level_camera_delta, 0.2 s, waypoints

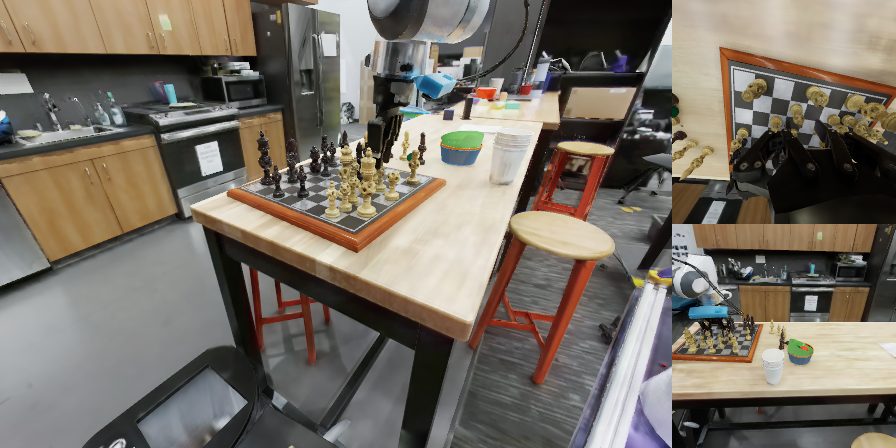R 93 185 605, -9 100 4, -48 -1 -88, 48. Camera 273, -1 49 87, 100 2 0

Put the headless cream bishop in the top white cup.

R517451468496501492501
